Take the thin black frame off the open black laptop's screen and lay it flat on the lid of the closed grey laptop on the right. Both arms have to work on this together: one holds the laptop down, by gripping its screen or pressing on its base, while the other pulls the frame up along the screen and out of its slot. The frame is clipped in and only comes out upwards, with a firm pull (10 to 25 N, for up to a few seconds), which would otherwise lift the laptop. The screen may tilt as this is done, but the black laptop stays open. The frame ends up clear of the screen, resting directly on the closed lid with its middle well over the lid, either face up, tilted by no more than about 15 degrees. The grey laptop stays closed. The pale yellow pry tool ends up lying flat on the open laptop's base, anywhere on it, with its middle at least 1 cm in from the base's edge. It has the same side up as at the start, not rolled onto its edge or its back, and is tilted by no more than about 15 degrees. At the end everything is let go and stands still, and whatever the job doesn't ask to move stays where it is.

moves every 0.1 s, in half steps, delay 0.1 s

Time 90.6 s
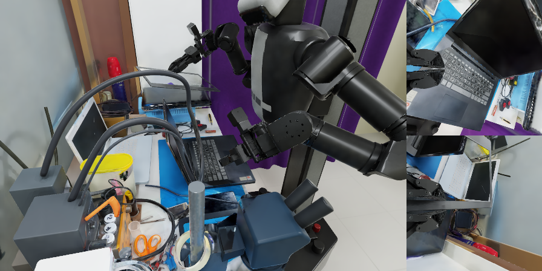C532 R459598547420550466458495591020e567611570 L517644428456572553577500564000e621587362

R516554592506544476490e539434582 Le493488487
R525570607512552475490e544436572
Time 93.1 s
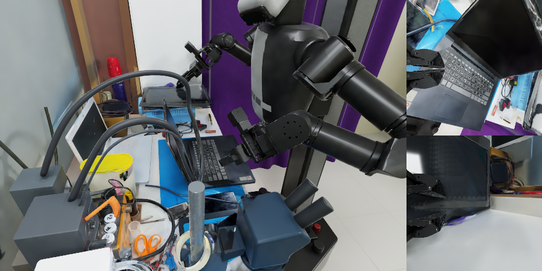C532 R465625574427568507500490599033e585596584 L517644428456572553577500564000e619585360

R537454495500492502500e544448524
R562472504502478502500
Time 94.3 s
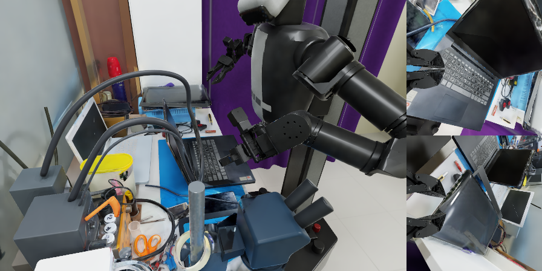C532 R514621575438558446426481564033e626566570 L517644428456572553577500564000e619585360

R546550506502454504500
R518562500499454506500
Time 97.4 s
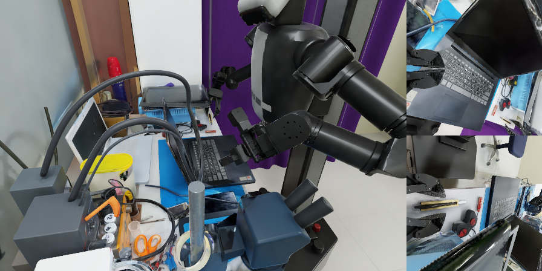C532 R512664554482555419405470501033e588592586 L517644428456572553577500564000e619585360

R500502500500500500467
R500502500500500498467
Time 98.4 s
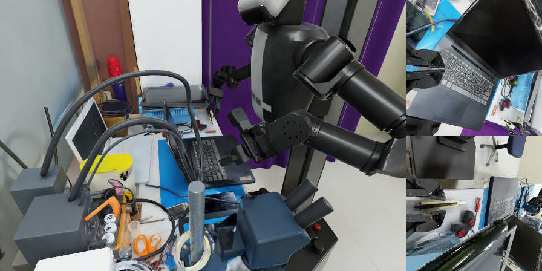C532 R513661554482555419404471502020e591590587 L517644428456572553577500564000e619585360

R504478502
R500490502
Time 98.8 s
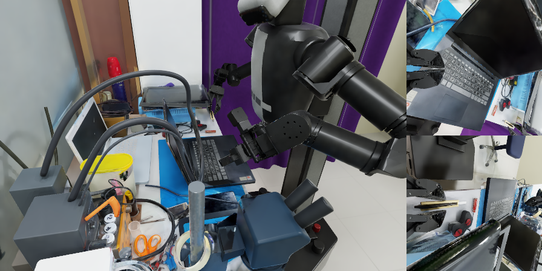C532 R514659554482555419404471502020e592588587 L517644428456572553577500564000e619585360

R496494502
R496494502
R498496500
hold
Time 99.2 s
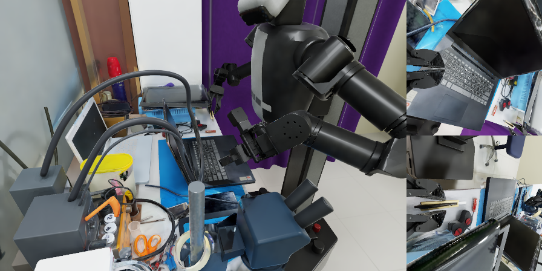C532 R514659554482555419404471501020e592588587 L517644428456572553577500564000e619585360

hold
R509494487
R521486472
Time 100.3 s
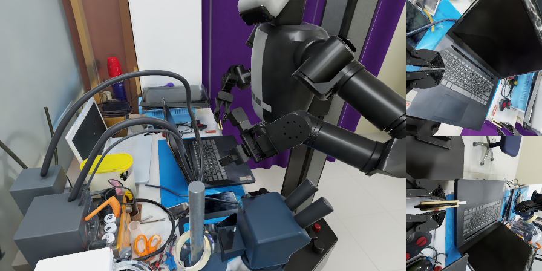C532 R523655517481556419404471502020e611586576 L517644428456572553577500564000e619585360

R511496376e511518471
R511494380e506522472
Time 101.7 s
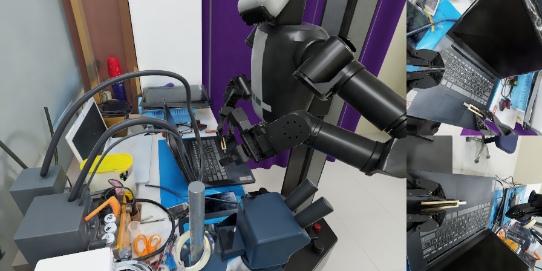C532 R525659485481555419405470502020e612595567 L517644428456572553577500564000e619585360

hold
R500500498500500500517
R500500498500500500517
R500500500500500500515
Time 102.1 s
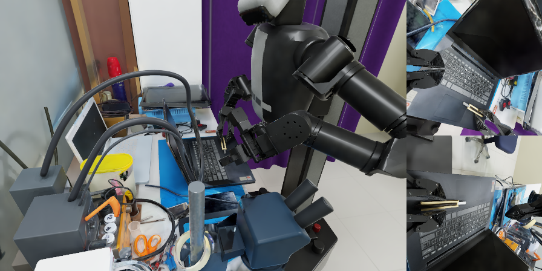C532 R525659485482555419404470502030e612595567 L517644428456572553577500564000e619585360

R500500500500500500507
hold
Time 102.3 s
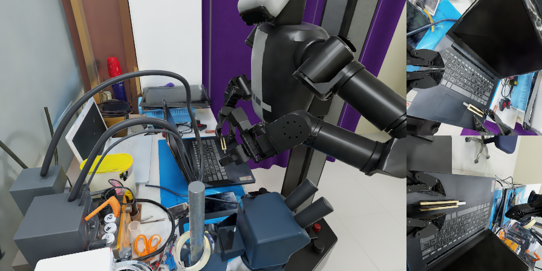C532 R525659485482555419404470502035e612595567 L517644428456572553577500564000e619585360

hold
hold
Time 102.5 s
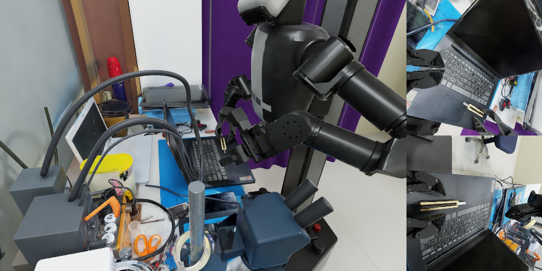C532 R525659485482555419404470502036e612594567 L517644428456572553577500564000e619585360

hold
R500486504
R501470508
R504442518
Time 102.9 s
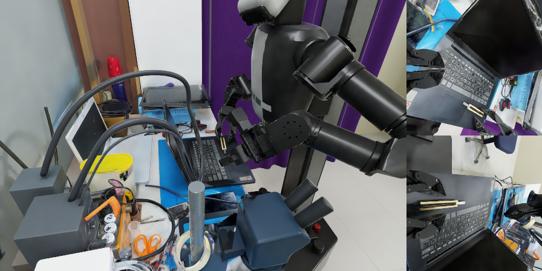C532 R525657485482555418404471502036e612594567 L517644428456572553577500564000e619585360

R505424529
R505428529
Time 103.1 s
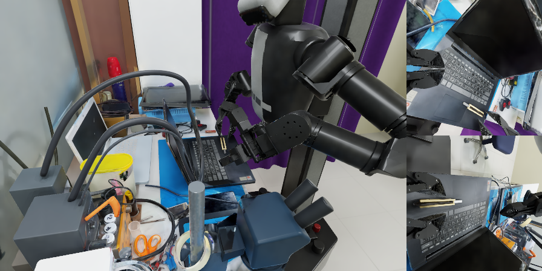C532 R525651487482555418404471502036e614591568 L517644428456572553577500564000e619585360

R506440527
R505468516
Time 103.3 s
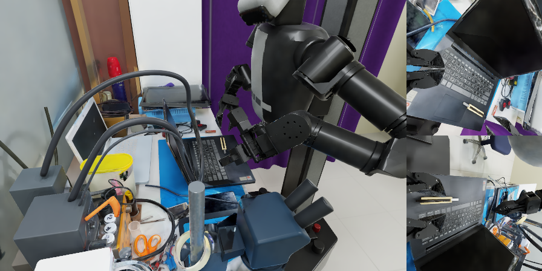C532 R526644489482555418404471502036e616587569 L517644428456572553577500564000e619585360

R501490508
hold
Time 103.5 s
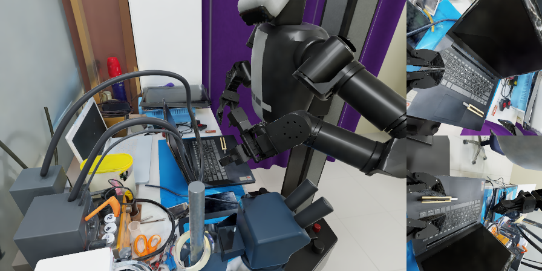C532 R526641491482555418405470502036e617586569 L517644428456572553577500564000e619585360

hold
hold
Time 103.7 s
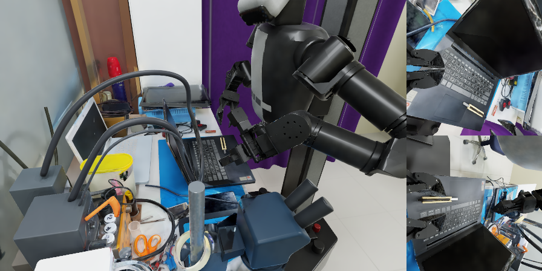C532 R526641491482555419405470502036e617586569 L517644428456572553577500564000e619585360

hold
hold
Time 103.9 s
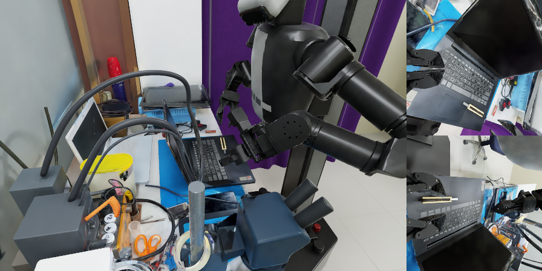C532 R526641491482555419404470502036e617585569 L517644428456572553577500564000e619585360

hold
hold
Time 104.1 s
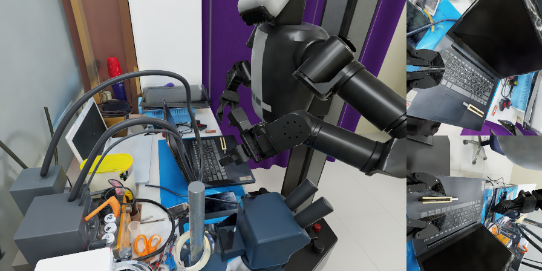C532 R526641491482555419404470502036e617585569 L517644428456572553577500564000e619585360

hold
hold
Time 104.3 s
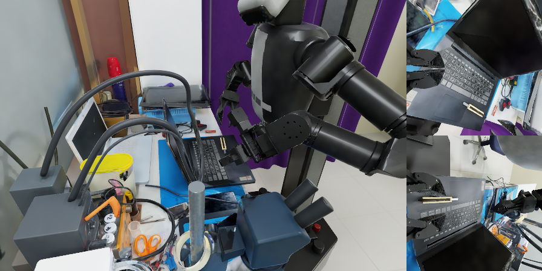C532 R526641491482555419404470502036e617585569 L517644428456572553577500564000e619585360

hold
hold
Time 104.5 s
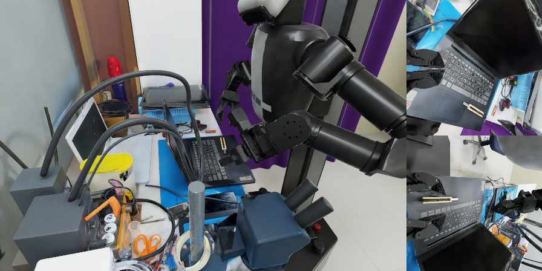C532 R526641491482555419404471502036e617585569 L517644428456572553577500564000e619585360

hold
hold
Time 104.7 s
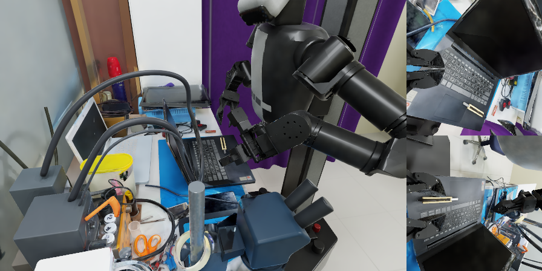C532 R526641491482555419404471502036e617585569 L517644428456572553577500564000e619585360

done
